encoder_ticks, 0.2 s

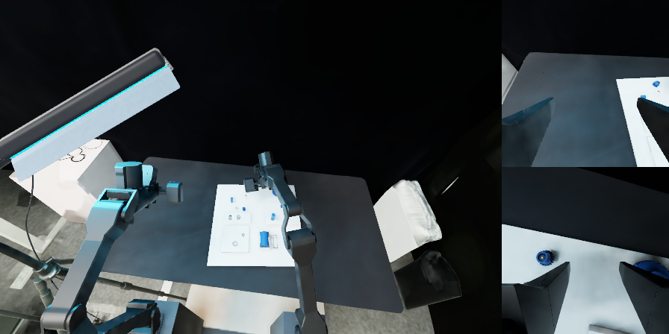R joints 16 135 117 -43 0 0, 551 -88 63, 46 14 -88, 28 -96 0, 50. L joints 1 69 75 -45 0 0, 352 253 287, 78 1 -63, 2 -100 0, 86. Camera -44 -67 861, 66 4 -75, 7 -100 1
2231,3587,3380,1559,2045,2047,50,2055,2839,2905,1540,2046,2044,86

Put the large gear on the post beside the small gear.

2218,3578,3364,1563,2049,2044,50,2055,2839,2905,1540,2046,2044,86
